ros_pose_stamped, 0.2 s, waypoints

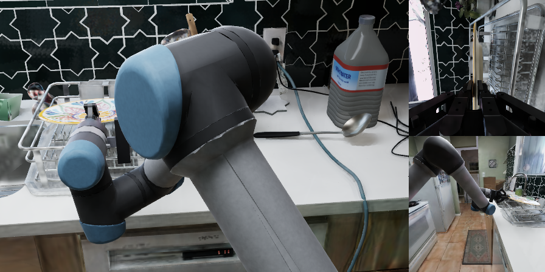R 374 677 183, 88 41 -24, -22 -10 -97, 7. Camera -444 169 694, 83 25 -50, 29 -96 0
pose: {position: {x: 0.3736, y: 0.6768, z: 0.1833}, orientation: {x: -0.662, y: 0.424, z: -0.333, w: 0.520}}
gripper: {position: 0.0069}

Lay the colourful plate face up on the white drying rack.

pose: {position: {x: 0.3717, y: 0.6778, z: 0.1807}, orientation: {x: -0.664, y: 0.424, z: -0.333, w: 0.518}}
gripper: {position: 0.0000}
